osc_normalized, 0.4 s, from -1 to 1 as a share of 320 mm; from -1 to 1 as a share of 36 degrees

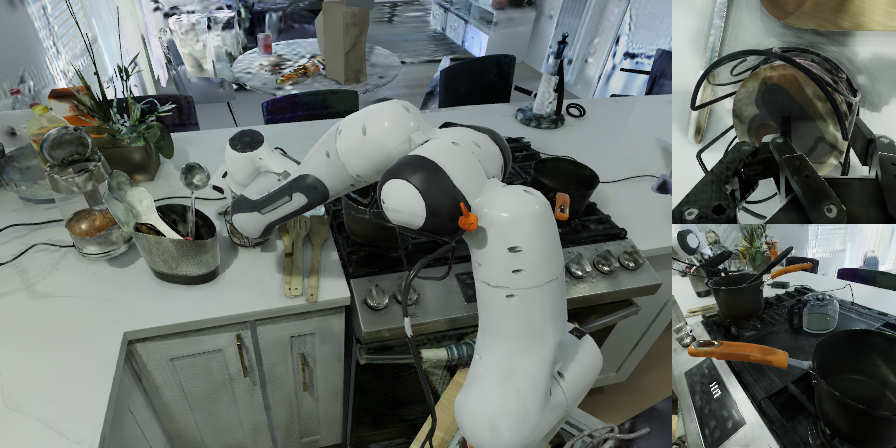R 717 -96 42, 31 -17 -93, -82 45 -36, 45. Camera 8 440 758, 49 -61 -63, -78 -62 0

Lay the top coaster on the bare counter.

[0.001, 0.001, 0.001, 0.003, -0.003, 0.006, 1.00]
